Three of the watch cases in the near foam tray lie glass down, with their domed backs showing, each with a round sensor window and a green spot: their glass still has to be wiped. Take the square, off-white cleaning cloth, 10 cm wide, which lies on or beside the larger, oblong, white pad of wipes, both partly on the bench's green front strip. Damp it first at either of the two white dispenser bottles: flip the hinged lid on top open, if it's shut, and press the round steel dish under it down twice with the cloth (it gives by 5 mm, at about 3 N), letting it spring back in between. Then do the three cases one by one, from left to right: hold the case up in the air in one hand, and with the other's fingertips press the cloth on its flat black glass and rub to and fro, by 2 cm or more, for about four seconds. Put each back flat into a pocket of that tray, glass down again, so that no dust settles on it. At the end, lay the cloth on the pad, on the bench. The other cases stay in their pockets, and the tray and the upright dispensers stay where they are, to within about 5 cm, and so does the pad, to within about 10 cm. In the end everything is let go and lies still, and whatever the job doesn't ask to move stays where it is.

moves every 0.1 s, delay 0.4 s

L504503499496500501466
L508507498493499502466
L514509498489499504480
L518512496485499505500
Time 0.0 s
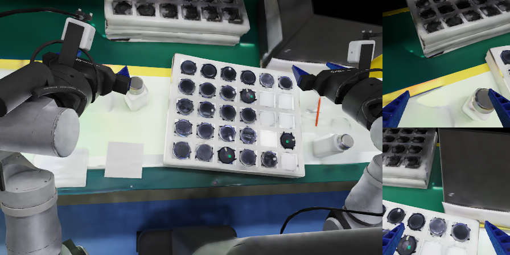C570 R604629338483555582598500520103e619628233 L476634329521558578597499475104e466620219

L521511497485500505500
L518512497486500504500
L512508498491500503500
L509507499492500503500e491488517
L508508498491499503500e488485518
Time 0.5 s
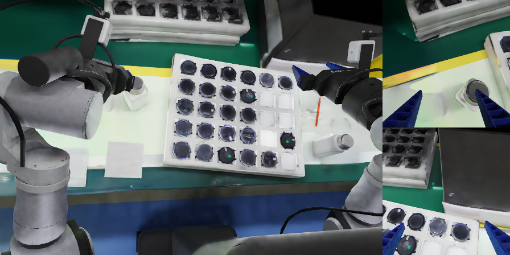C570 R604629338483555582598500520103e619628233 L482640327515576564598499478071e465618229

L507507498493500503500
L507506498494500502500
L505504499495500502500e492488511
L505503499496500501500e488486510
L503504499496500502500
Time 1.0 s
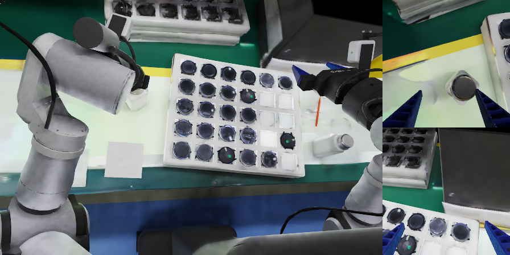C570 R604629338483555582598500520103e619628233 L487644326512585552598499479071e462614239

L504505499496500501500
L504504499496499501500e493488510
L503503499e492489507
hold
hold
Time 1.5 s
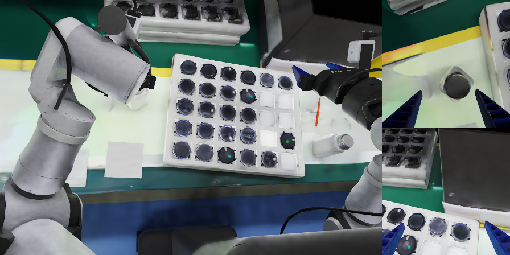C570 R604629338483555582598500520103e619628233 L490646325509589544598500480071e460609245

hold
hold
R496503495496500499460 L499508500
R492505490491501499460 L498516500
R485505486487501499463e512493528 L498518498
R481506482483501498482e515489535 L500515499e492495496
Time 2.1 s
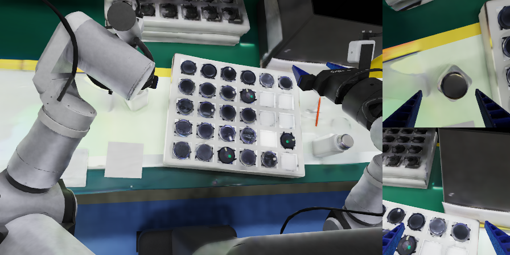C570 R604629338483555582598500520103e620627235 L491647325509590542598500480071e458607246

R481508481482500496493 L499509500e490492498
R480507482483500497500 L495504499
R485510480481500494500e572431557 L495501501
R486511479480501494500e539435553 L493501501
R486510480483503495500 L494498501
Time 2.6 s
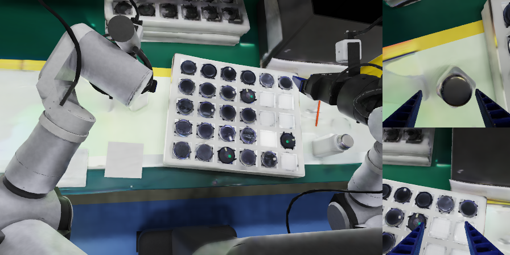C570 R596633329487575564599503516052e627620248 L490653325509590542598500480071e457607244

R481510479484506498500 L497496500e493492502
R480510477486510499500e490473527 L498494500e492490503
R481510478488513500500e488480522 L498493501
R482510479491514501500 L498491501
R481510480493516502500 L496490501
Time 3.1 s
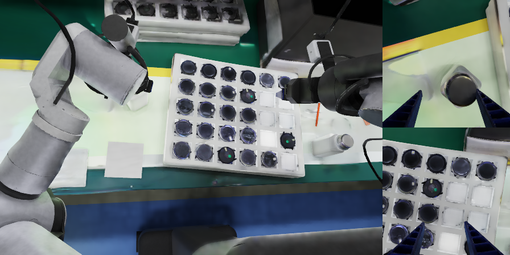C570 R587639316494593535599502510052e644597272 L488653325509591541598499481071e455605244

R481510479494517502500e487497509 L494488503
R482510480494517501500e488497508 L492488503
R482509480494516502500 L489490503e490486501
R481509479495517502500 L486493503e489486500
R482510478495517502500 L482499504
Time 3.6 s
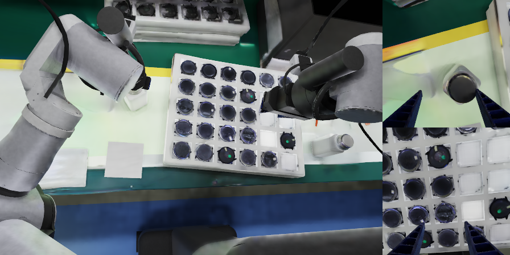C570 R579644305500598521598504483052e638592279 L487649326509591541598499480071e452602244

R482510478494516502500e489500504 L481502505
R482510479494517502500e491499504 L482508504
R482509481495517502500 L485511504
R481513479494517502500 L489512502
R483517479494516502500e492505499 L493510501
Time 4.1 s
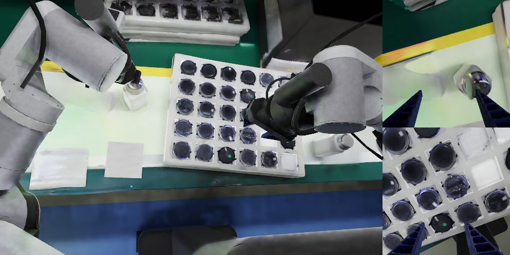C570 R569649294502599511587504451052e631594281 L480646327509590542598500480071e449597244

R490512487497509501500e499494504 L497506500
R498514496499503499500 L500499499
R499518499 L501495500
R499518498499502500500 L501493500
R500509498e504488506 L500490501
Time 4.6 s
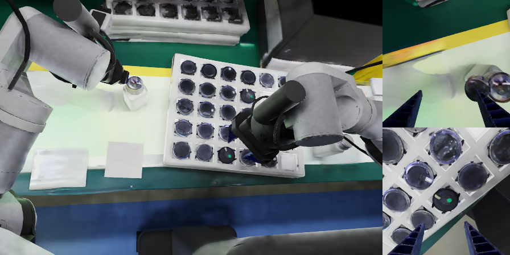C570 R560655283500600500568500426052e626596281 L474651328508590542598500481071e448597242

R500503499e504481510 L500489500
R502500502 L500488501
L500490501
L500492501
Re502488506 L500493500
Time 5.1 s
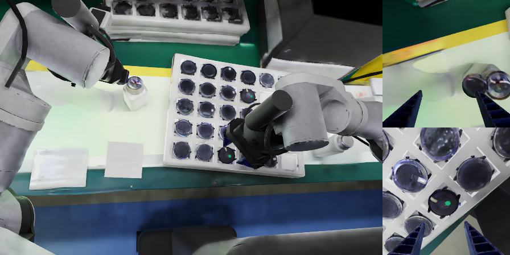C570 R559661282499600499566500425052e627594282 L475648328509591541598500480071e447597243

Re502486507 L500493500
R501500502 L500492501
L500494500
L500496500
hold
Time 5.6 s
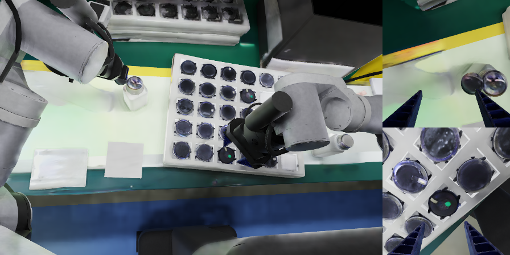C570 R560661283500600500566500425052e627590284 L475644328509591541598500480071e447595243

hold
hold
hold
hold
hold
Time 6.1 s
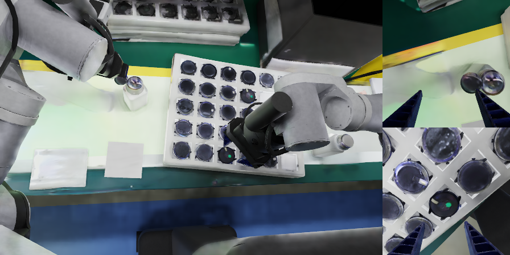C570 R560661283500600500566500425052e627589285 L475643328509591541598500480071e447595244

hold
L501500488498499500460
L503500475496497501460
L504501467495496501466
L505501465495496501484
L504500465494496501494e487486487
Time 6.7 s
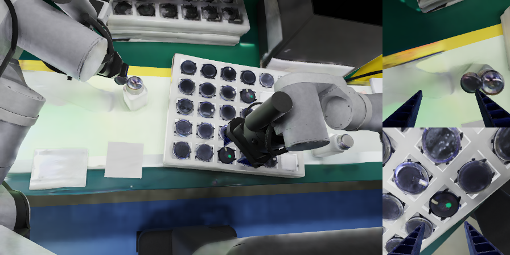C570 R560661283500600500566500425052e627589285 L475643326508591541598499481056e446594243

L503500479497498500500e487482493
L502502479497499501500
L504503468495497501500
L504502464494496501500
L503500478497498501500e490481494
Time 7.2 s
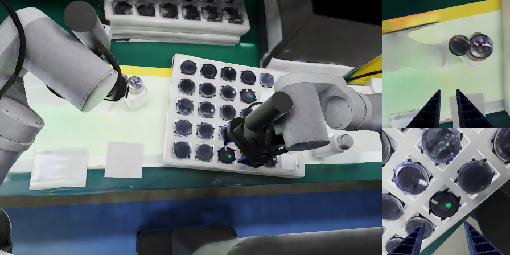C570 R560661283500600500566500425052e627588285 L477642311505594533599499489022e442591237

L503504479497498501500e489478493
L503510470495496501500
L505513464494496500500
L502508478496498500500
L502510482497499500500e495489495
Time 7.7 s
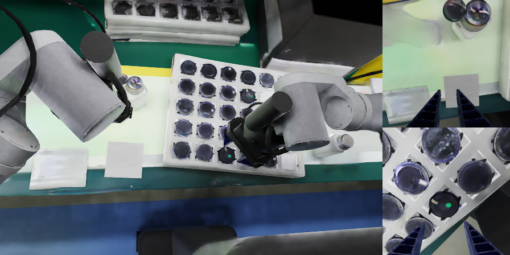C570 R560661283500600500566500425052e627588285 L479643298502596527600499495022e439586233

L502515480497497501500e495488494
L503517477496498501500
L503514482497499500500
L502511487
L503509490498499500500
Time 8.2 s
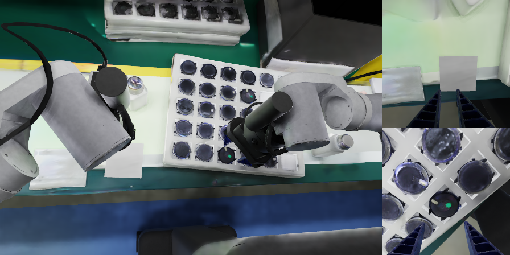C570 R560661283500600500566500425052e627588285 L481648286500598520600499501022e436583229

L503508492e499497500
L502507493e498495499
L501506495499500500500
L502506495
L501506496
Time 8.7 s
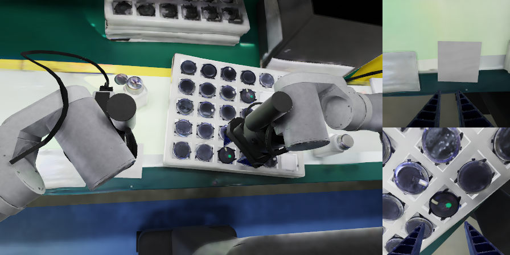C570 R560661283500600500566500425052e627588285 L483654278499599516600500504022e436583226

L501506495499499500500
L502505495
L502503497
L502502498
L502501498
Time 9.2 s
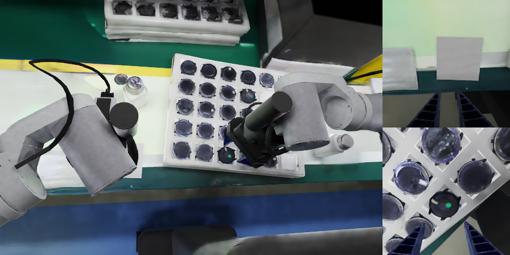C570 R560661283500600500566500425052e627588285 L482657276499599515600501505022e436582226

L501501499
hold
hold
hold
L498510501498500499500
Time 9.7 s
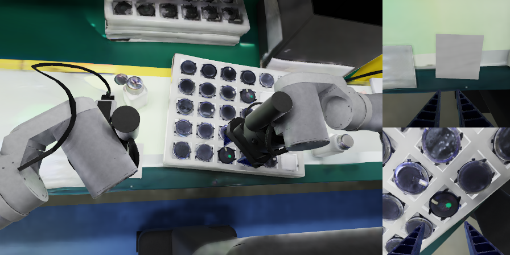C570 R560661283500600500566500425052e627588285 L483657275499599514600501505022e436583225

L496520503496501499500
L492528505495502500500
L492532508494502501500
L494523505495501501500
L494519505496501500500
L494520505497501500500
L495519504497501500500
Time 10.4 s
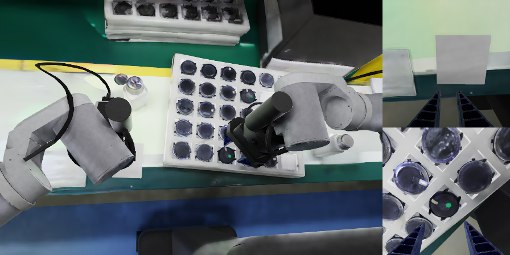C570 R560661283500600500566500425052e627588285 L481666277500600509600500502022e437587226

L496514503
L497511503499500500500
L499510502
L499509502499500500500
L499506501
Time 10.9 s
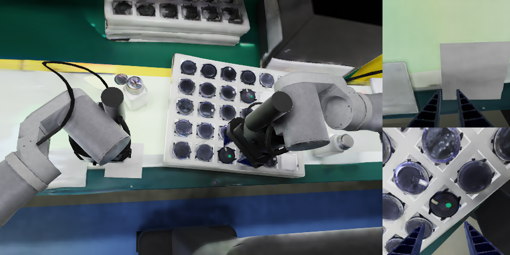C570 R560661283500600500566500425052e627588285 L478677279500600502600500499022e441592229

L500505501
L500505501
L500506500
L500506500
L500505500
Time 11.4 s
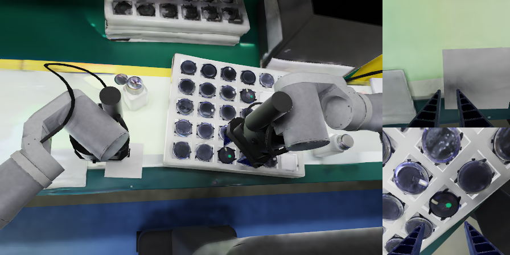C570 R560661283500600500566500425052e627588285 L477681279500600501600500500022e442595230

L499503500499500500478
L499501500499500500478
L500502499500500500489
L500501499500500500492
L500501499500500500492
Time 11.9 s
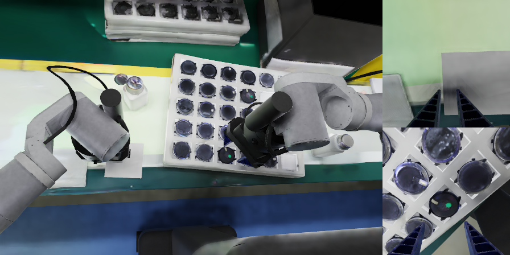C570 R560661283500600500566500425052e627588285 L477683280500600501600500499017e443596230

L500501499500500500492
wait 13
L501490499
L502479499
L503462502
L504451503
L510449509504500501492
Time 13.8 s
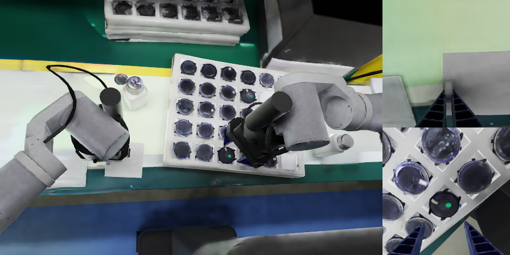C570 R560661283500600500566500425052e627588285 L478683279501600500600499499008e442595231

L516451513507500501492
L527460519511500500492
L533468525514499500492
L535480523514500499492e508498522
L532489520513500499492e508497521
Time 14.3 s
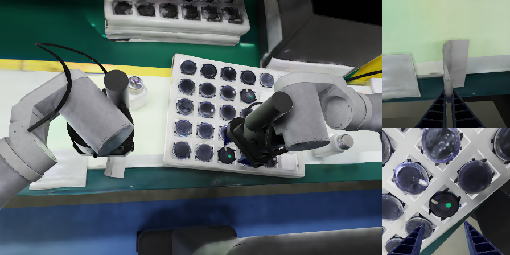C570 R560661283500600500566500425052e627588285 L482660281500600503600500501008e440588235

L527493517511500500492
L529493519511500500492
L528494522511499500492
L527494520510499500492e515500523
L517494525506500500492e510490523
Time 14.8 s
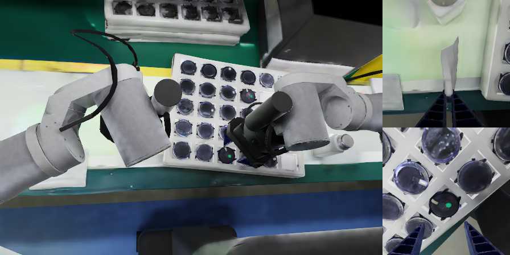C570 R560661283500600500566500425052e627588285 L496651292499597525600500504008e443587244

L509494533504501500492
L505495534504499500492
L503492530
L500490526e505485515
L499489523e503483513
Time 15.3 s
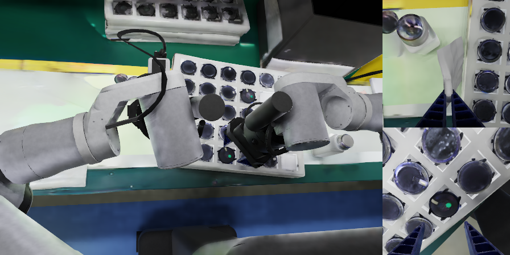C570 R560661283500600500566500425052e627588285 L507648305498592540600500505008e450590254

L497492518
L499494514
L500489515
L500483518
L499488513e502487508
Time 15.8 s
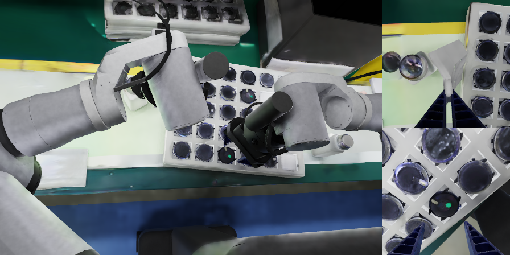C570 R560661283500600500566500425052e627588285 L508643319498590543600500505008e453585261

L500496505e500491504
L498500501
hold
hold
hold
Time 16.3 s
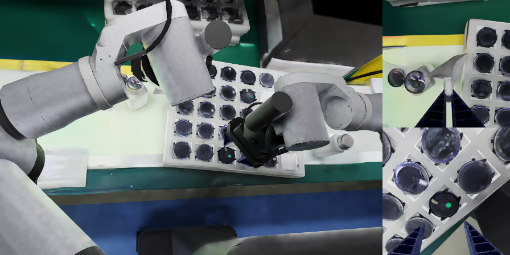C570 R560661283500600500566500425052e627588285 L508639325498590543600500505008e454582264

hold
hold
hold
hold
hold
